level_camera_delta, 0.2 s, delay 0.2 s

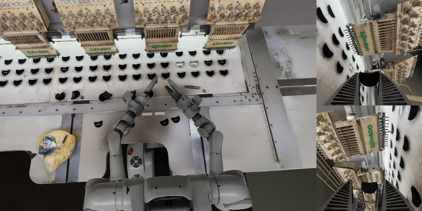R 61 1071 536, -62 -6 78, -15 99 -5, 70. L -21 1065 555, 51 9 85, 19 -98 -2, 46. Camera 1214, 0 94 35, 100 0 0

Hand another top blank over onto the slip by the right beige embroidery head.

R477498510500500501501 L501496501501501497497
